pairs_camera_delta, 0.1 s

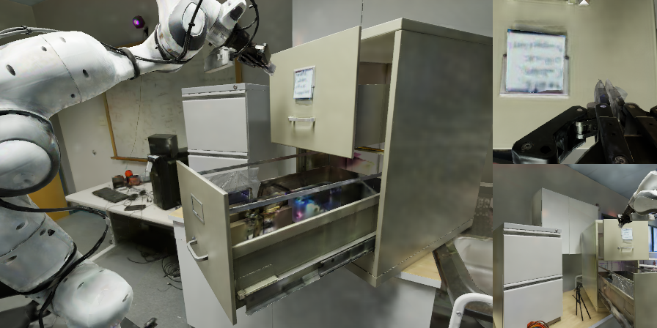R 77 -285 732, 75 31 58, -56 -17 81, 0. Camera 590, -5 -97 -24

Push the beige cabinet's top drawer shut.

position x=+20 y=+26 z=+21 rotation rx=-1.3 ry=-1.0 rz=+2.6 grip=+1
